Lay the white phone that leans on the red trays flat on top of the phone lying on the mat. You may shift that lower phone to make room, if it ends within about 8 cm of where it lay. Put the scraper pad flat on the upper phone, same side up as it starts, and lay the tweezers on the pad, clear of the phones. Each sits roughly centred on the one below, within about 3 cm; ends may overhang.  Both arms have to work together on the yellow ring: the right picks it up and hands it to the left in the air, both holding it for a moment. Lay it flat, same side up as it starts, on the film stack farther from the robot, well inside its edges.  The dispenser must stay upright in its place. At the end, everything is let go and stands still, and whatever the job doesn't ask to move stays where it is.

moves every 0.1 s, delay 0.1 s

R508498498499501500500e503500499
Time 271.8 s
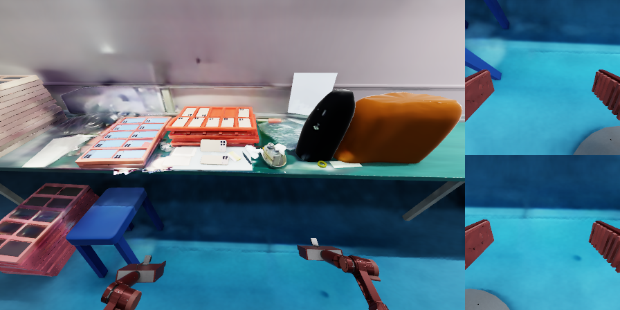C540 R600728331499587549600502498092e606647204 L402731314501586551600498501092e397643186 E500540

R526494491497504501500e509498495 L498502500
R553485484496508502500e518496491 L498502500
R576473477496510503500e527493487
R591458472496511503500e534489484
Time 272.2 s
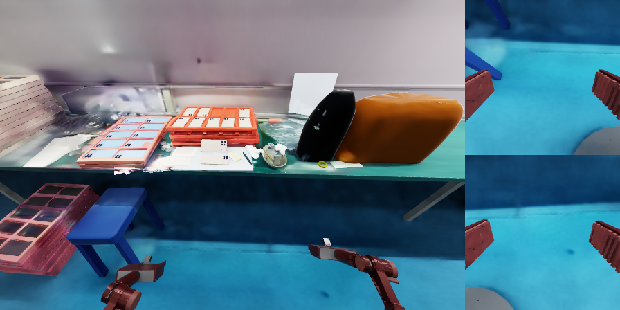C540 R617722327501589546599504489092e612645201 L402730314501586551600498501092e397643186 E500540

R598442466496511503500e540485483
R597427463498509502500e544481482
R588415461500506501500e545477482
R576405461501504500500e546473483
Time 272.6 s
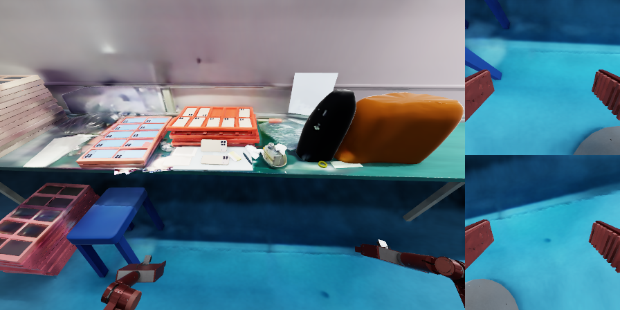C540 R659693313505590543596507474092e630638195 L402731314501586551600498501092e396643186 E500540

R559403462501501498500e544471486
R544406464501497496500e540471488
R529416467500495496500e534472491
R517430473500495496500e528475493
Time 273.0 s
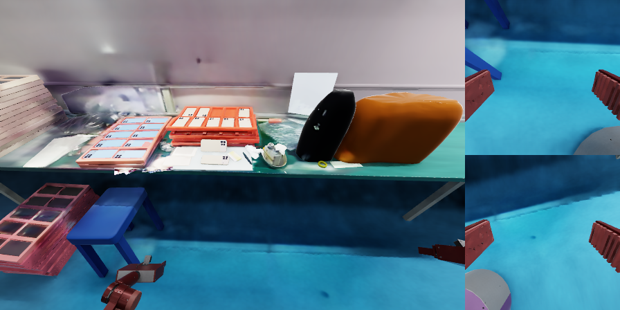C540 R683651297508589545596505474092e648626189 L402731314501586551600498501092e396643186 E500540

R509450479500496496500e519481494
R504473487500497498500e510490497
R501492495e503497499
R499501499
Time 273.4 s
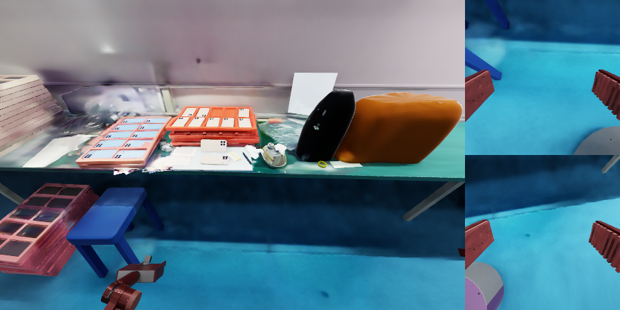C540 R687632290510588546598500478092e656619187 L402731314501586551600498501092e396643186 E500540

R499503499
R499503499
R499503499
R498504499
R499502499
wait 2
L515487514502502499500e502502507
L553449550508507496500e508507527
L598399584515513494500e516511552
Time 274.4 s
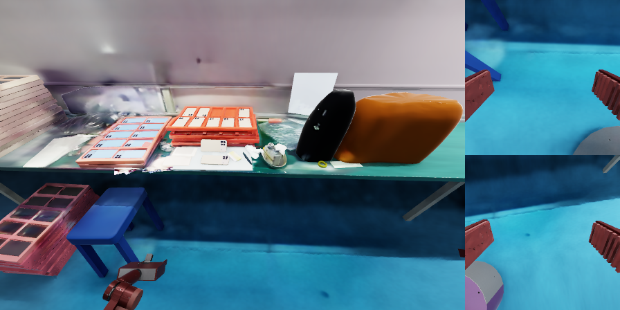C540 R687632290510589545598500479092e656619187 L403729315501586551600499500092e397643187 E500540

L568428556510509496500e512507537
L580405552513511495500e515505545
L624345557520519494500e522502570
L583389536515513496500e516500549
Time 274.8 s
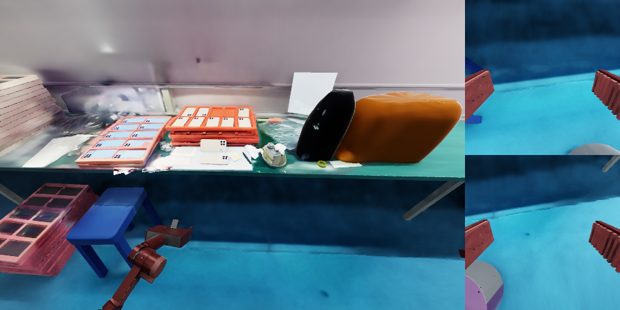C540 R687632290510589545598500479092e656619187 L446682346521572566597492478092e404646209 E500540

L573395512514513498500e515495547
L596361497518519498500e521490562
L559408496513512498500e514492540
L539438488509508499500e510492528
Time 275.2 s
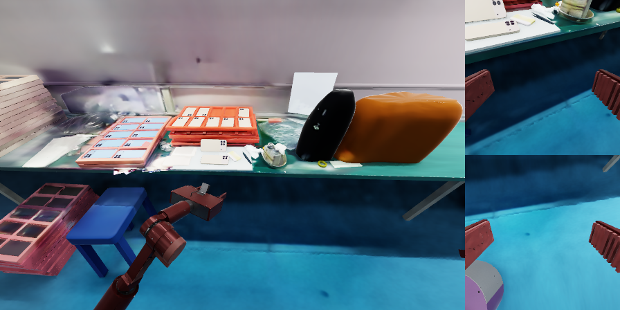C540 R687632289510589545598500479092e656619187 L484630351541553574589495454092e412644233 E500540

L535445485508508500500e509492526
L517470493505504499500e505496513
L502496499
hold
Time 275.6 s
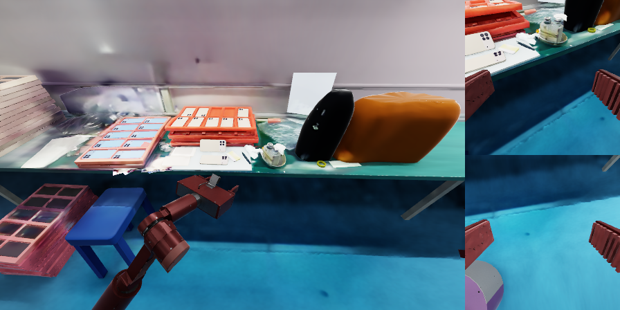C540 R687632290510589545598500479092e656619187 L494613347547546575585499447092e415642241 E500540

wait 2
B505501502
B510502504
B514503505
B518503505
B519504506
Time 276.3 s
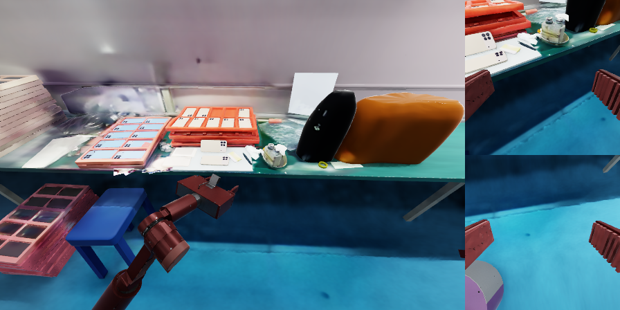C539 R688635294509589545598500480092e658622191 L495616350547546575585499447092e416645243 E500540

B519504506
B519504506
B519504506
B519504506
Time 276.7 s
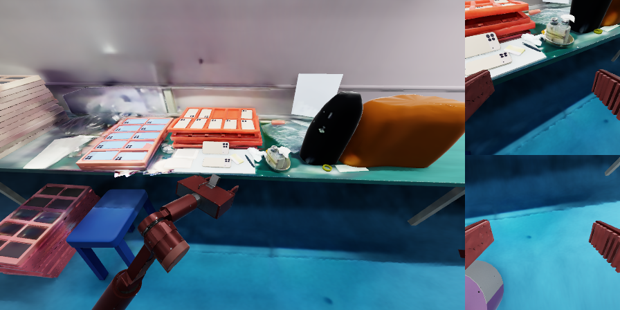C540 R685635290510589545598500478092e654622187 L493616349548546575584499446092e413645243 E500540

B519504506
B519504506
B519504507
B519504507
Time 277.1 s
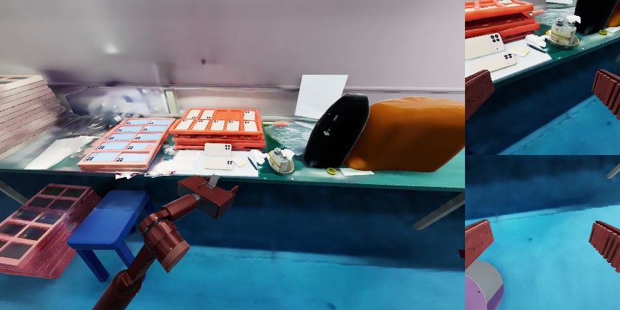C540 R682635291510589545598500479092e651622188 L489617348548546575585499447092e410645242 E500540

B520504506
B520504506
B520504506
B519504506
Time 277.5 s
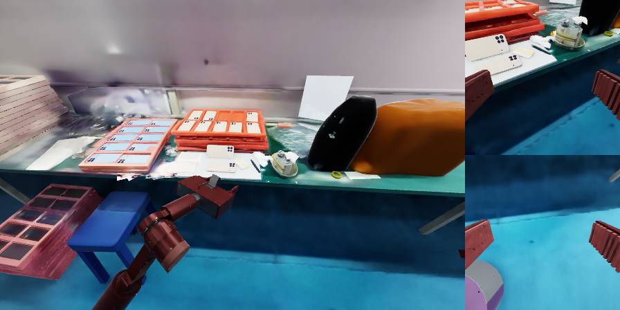C540 R687635294510589545598500479092e656621191 L495616351547546575585499447092e415645245 E500540

B519504506
B519504507
B519504507
B519504507
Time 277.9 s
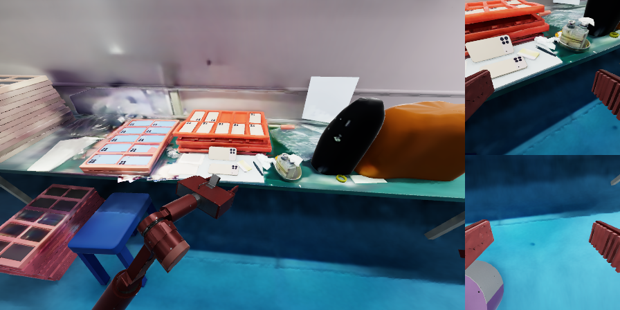C540 R685635291510589545598500479092e654622187 L492617347547546575585499447092e413645241 E500540

B519504506
B519504506
B519504506
B520504506
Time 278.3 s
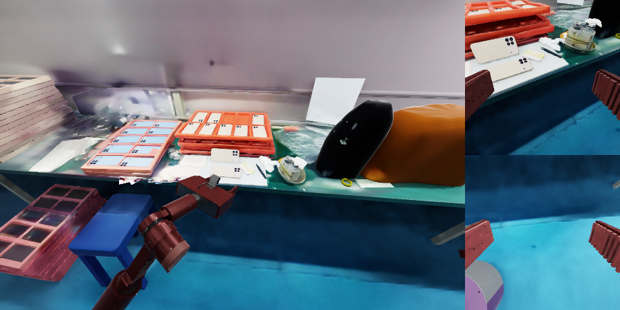C540 R685637291510589545598500479092e654624188 L492618348547546575585499447092e413647242 E500540

B520504506
B520504506
B520505506
B519505506
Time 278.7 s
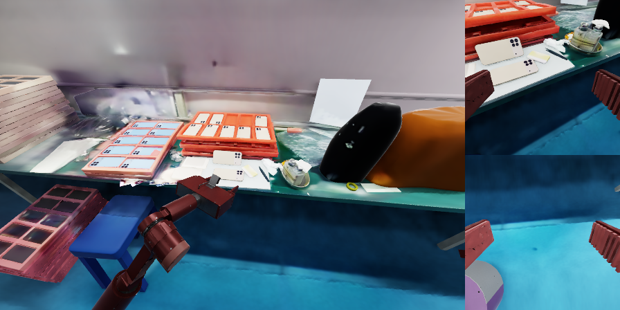C540 R685638294509589545598500480092e655624191 L492619350547546575585499448092e414648243 E500540

B519504507
B519504507
B519504506
B519504506
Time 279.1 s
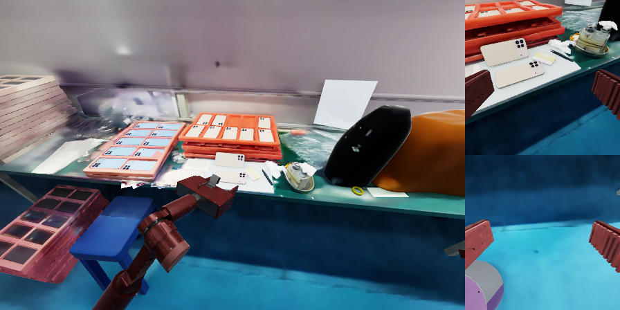C540 R684638291510589545598500478092e652624188 L492619349548546575584499446092e412648244 E500540

B519504506
B520504506
B520504506
B520504506
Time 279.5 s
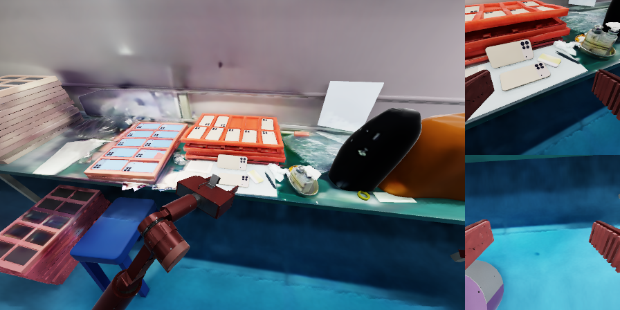C540 R688635297509589545598500480092e658622194 L494616352546546576585499448092e416645245 E500540

B520504507
B519504507
B519504506
B519504506
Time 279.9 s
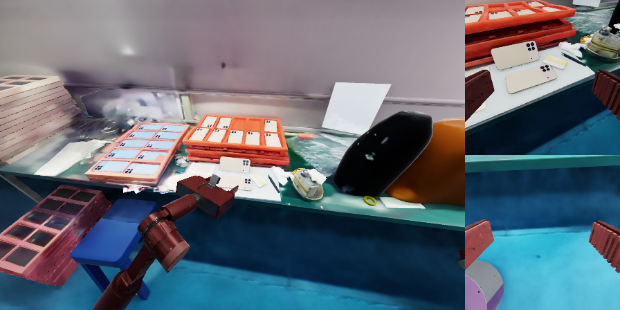C540 R684636291510589545598500479092e653622188 L492617349547546575585499447092e412646242 E500540

B519504506
B519504506
B519504506
B519504506
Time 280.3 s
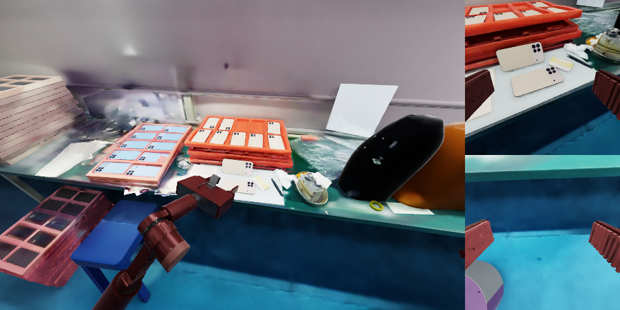C540 R685633289510589545598500479092e654619186 L492614347548546575585499447092e413643240 E500540

B520504507
B520504506
B520504506
B519504506
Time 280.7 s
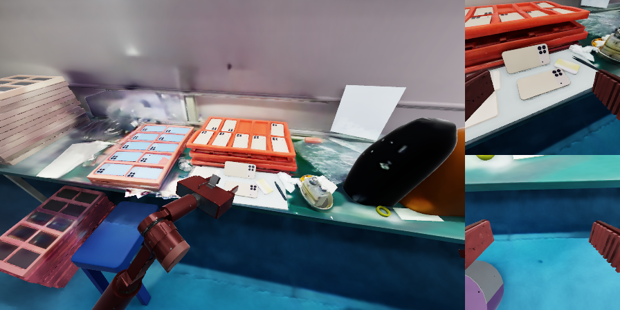C540 R686635291510589545598500478092e654621188 L494616350548546575584499446092e413645245 E500540

B519504506
B519504507
B519504507
B520504506
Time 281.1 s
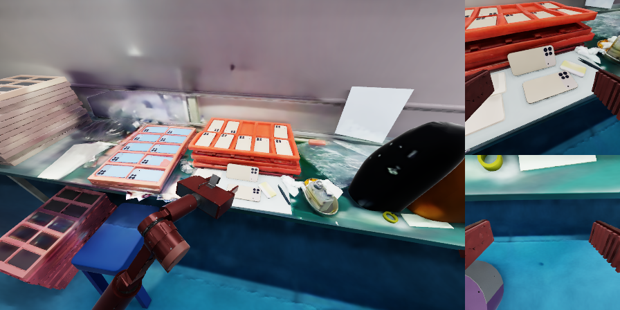C540 R687636296509589545598500481092e658622192 L494617349546546576586499448092e416646242 E500540

B520504506
B520504506
B519504506
B519504507
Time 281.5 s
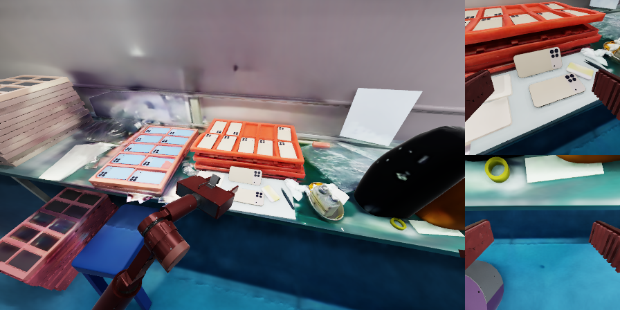C541 R686637291510589545598500478092e654623188 L494618349548546575584499446092e413647244 E500540

B519504507
B519504506
B520504506
B520504506
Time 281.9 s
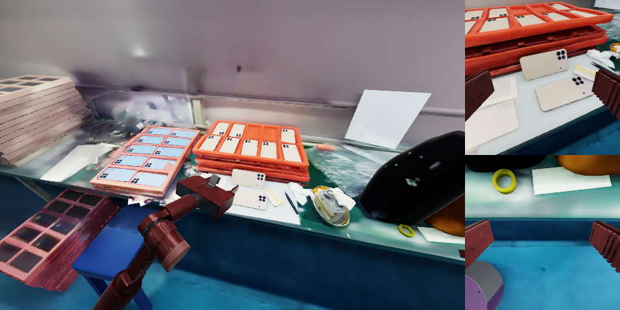C540 R688638295510589545598500480092e657624192 L495619351547546575585499447092e416648244 E500540

B520504506
B519504506
B519504506
B519504507
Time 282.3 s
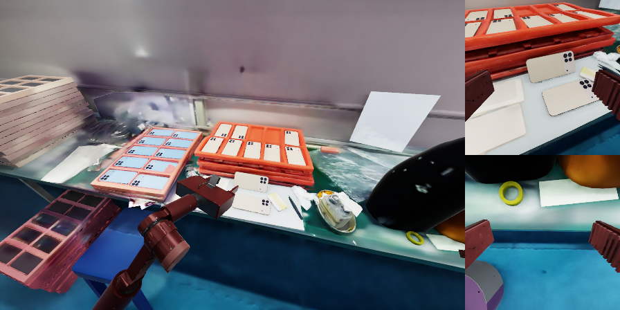C541 R688637290510589545598500479092e657623187 L495618347548546575585499447092e416647241 E500540

B519504507
B520504506
B520504506
B520504506
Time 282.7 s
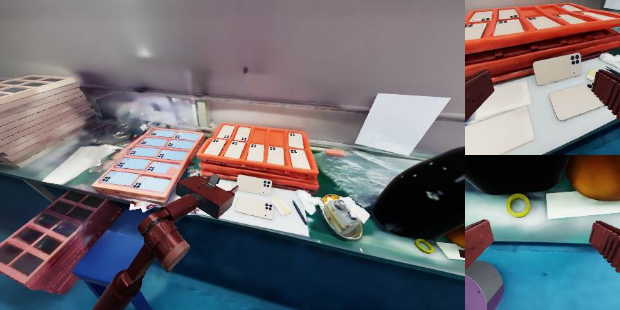C540 R685636288510589545598500479092e654623185 L492617345547546575585499447092e413646239 E500540

B515503505
B509502503
B505502502
hold
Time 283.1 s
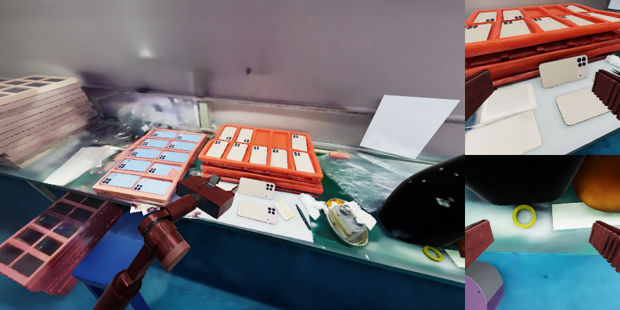C540 R685633290509589545598500480092e655620187 L492615346547546575585499448092e413643239 E500540

hold
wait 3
R498515508501500499500e492507499
R493542523504500499500e477519497
R490547524505500500500e474520496
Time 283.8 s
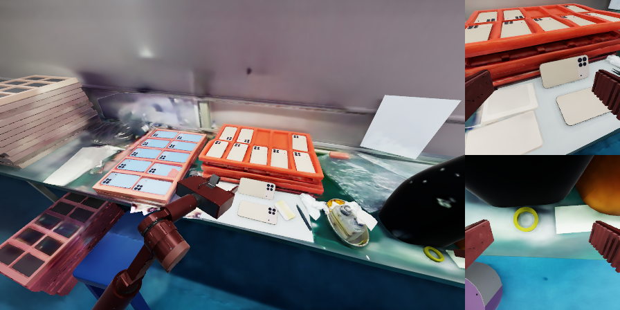C540 R684638293510588547598499480092e653622187 L492615346547546575585499448092e413643239 E500540

R493523510e486510498
R498505502
hold
hold
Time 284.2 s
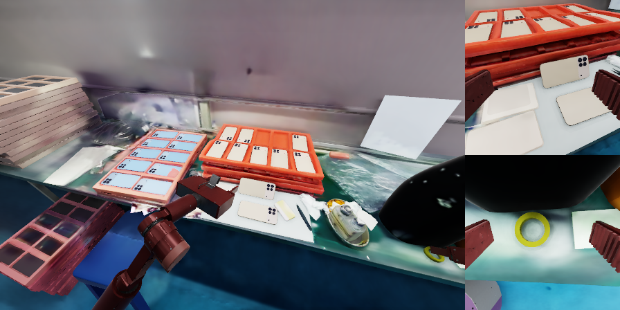C540 R681647298509586550598501480092e647626186 L492615346547546575585499448092e413643239 E500540

hold
hold
R500503501500500500460
R501506502500500500460
R502507502500500500460
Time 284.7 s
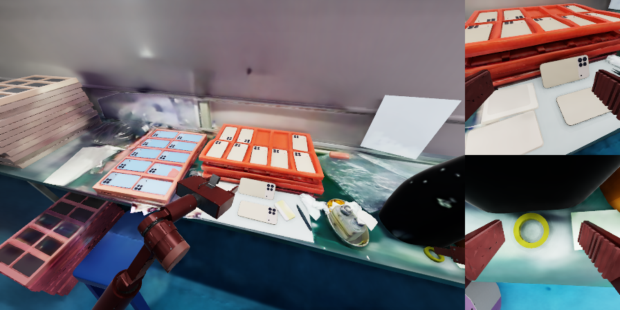C540 R682648298510586550598500480063e647626186 L492615346547546575585499448092e413643239 E500540

R502507502500500500471
R502506502500500500489
R502506502
R502507502
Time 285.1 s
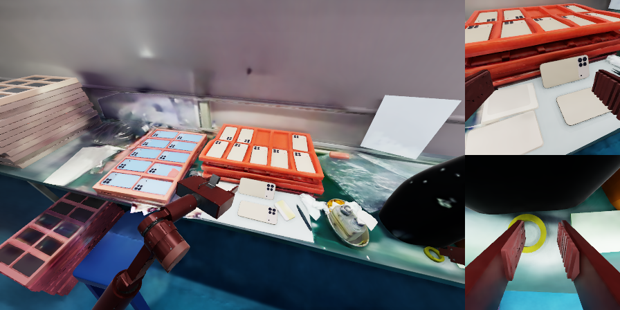C540 R683650299510586550598500480029e646627186 L492615346547546575585499448092e413643239 E500540

R501507503
R501508502
R500509500
R500506500
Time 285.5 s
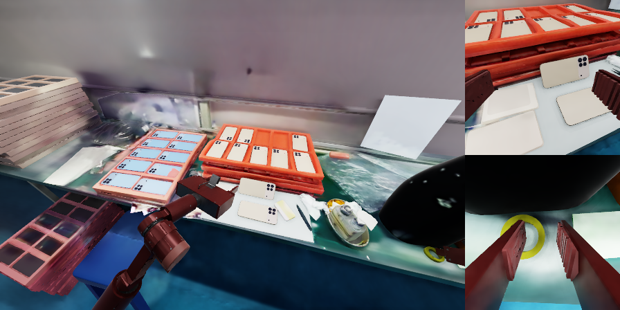C540 R684654300510586550598500480028e645628186 L492615346547546575585499448092e413643239 E500540

R500506500
R500507500
R500505500
R500502500500500500477
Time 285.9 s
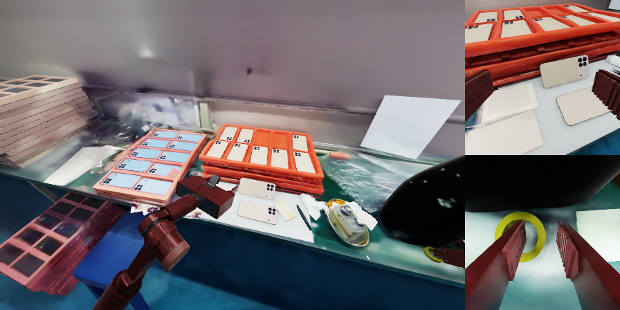C540 R684656300510586550598500480028e644628186 L492615346547546575585499448092e413643239 E500540

R500501500500500500477
R499500500500500500495
hold
hold
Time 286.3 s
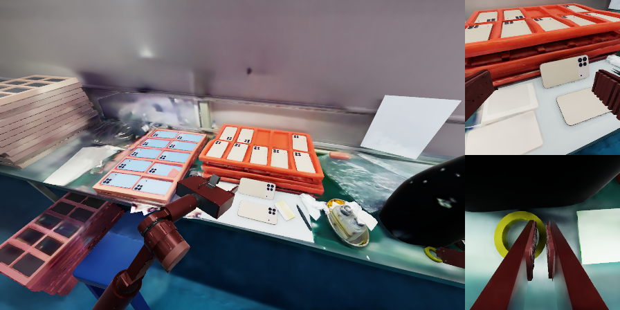C540 R684656300510586550598500480008e644628185 L492615346547546575585499448092e413643239 E500540

hold
R500495499
R499489497
R499486496
R499486497
R499487497
R500493498
